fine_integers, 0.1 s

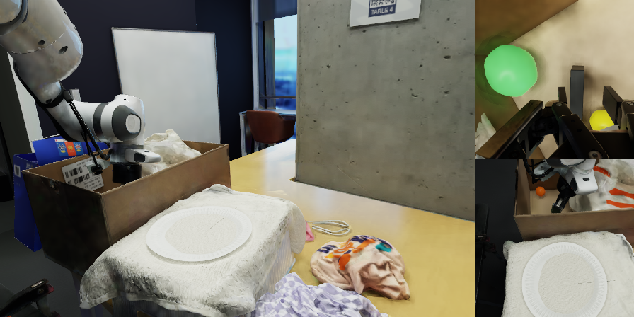R 603 248 104, -25 -6 -97, 45 88 -18, 43. Camera 173 -404 481, 81 52 -27, 53 -85 -4
60292,24801,10360,-7037,-28183,1827,4311

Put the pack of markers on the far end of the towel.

59898,24460,8032,-7040,-28142,1836,4314
